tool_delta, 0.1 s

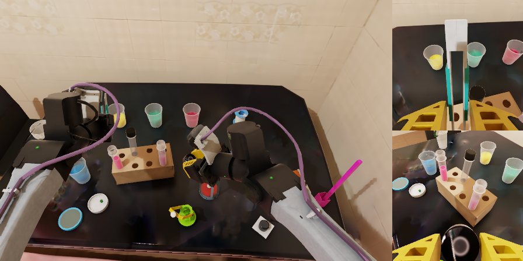R -12 531 346, -75 48 46, 53 0 85, 30. L -251 501 458, 6 52 85, 100 -1 -7, 16. Camera 788, 0 77 64, 100 0 0

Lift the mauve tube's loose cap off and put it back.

R500500500500500500470 L486498518501500500498
